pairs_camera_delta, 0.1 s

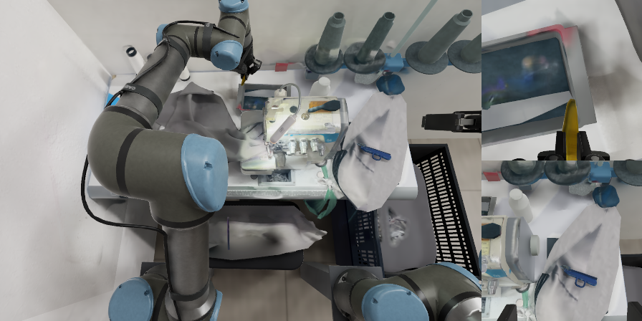R 402 -76 475, 6 -16 99, 100 0 -6, 88. L 15 -316 909, 10 30 95, -95 -27 18, 12. Camera 1041, -6 -32 -95

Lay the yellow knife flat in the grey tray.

L: position x=+35 y=+14 z=+1 rotation rx=+0.7 ry=+7.5 rz=+17.4 grip=-11
